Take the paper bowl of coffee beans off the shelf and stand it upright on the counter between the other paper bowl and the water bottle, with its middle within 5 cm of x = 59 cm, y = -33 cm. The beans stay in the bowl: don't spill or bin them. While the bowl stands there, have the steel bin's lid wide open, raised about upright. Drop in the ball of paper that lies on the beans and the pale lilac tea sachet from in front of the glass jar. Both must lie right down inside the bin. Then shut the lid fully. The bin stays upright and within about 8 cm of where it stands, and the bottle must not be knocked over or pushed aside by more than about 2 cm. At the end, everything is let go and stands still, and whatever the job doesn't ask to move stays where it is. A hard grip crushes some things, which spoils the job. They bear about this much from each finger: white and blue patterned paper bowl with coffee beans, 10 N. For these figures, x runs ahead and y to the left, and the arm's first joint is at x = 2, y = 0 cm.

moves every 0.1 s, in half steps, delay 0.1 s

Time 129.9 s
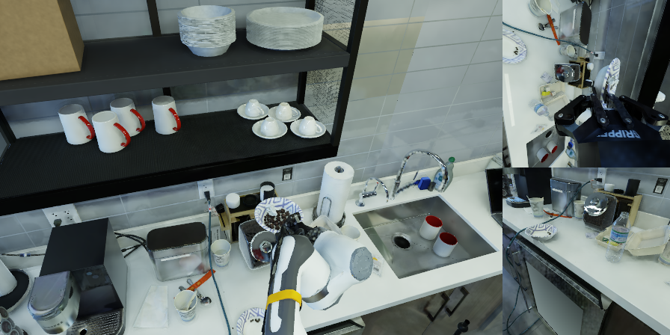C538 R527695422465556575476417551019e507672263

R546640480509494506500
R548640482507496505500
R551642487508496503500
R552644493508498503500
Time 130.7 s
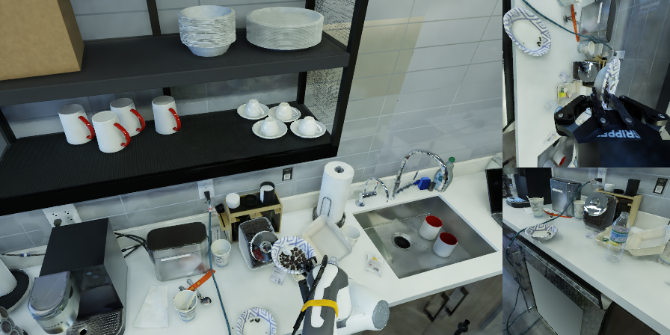C538 R542739416460555573475416548019e511672269

R553648497
R551644499504498499500
R545640500
R538634503503498496500
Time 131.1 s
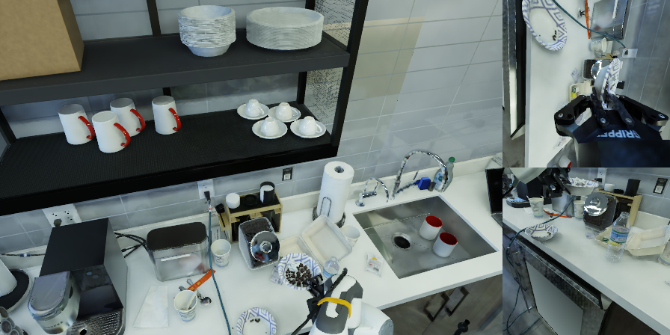C538 R549763414457554572474416548019e512674284

R534628504
R530620505501502496500
R529614507
R525608509501502494500
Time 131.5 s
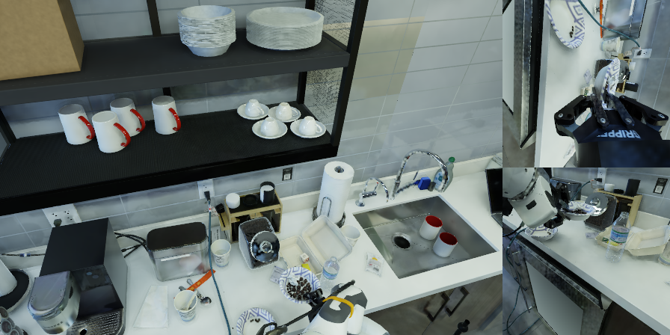C538 R551781413457556571473417549019e511677297

R523606510501502494500
R520600512501502494500
R520596512503502494500
R521584510503504494500
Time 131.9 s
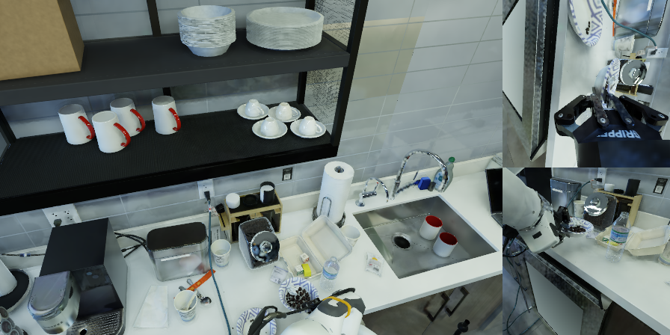C538 R551799413457559568472419552019e510683310

R523572510503504494500
R521556508505504495500
R521542510507504495500
R521530508509504496500
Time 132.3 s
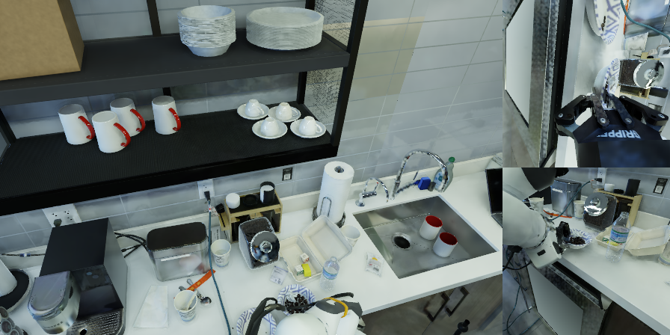C538 R551809414457561567472421554019e511687317

R521522508509504496500
R521514506509504496500
R521510506509504496500
R519506506509504496500
